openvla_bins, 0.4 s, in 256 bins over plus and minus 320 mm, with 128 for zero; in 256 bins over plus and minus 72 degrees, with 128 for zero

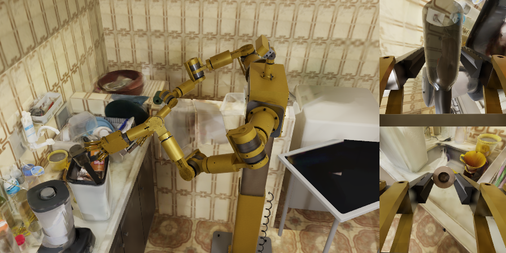R -358 127 1991, -70 71 -7, -53 -45 72, 38. L -487 143 1515, -91 42 7, 31 54 78, 57. Camera 1377, 0 -83 -56

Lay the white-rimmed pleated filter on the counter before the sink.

129 134 124 129 124 129 0 128 128 128 128 128 128 44
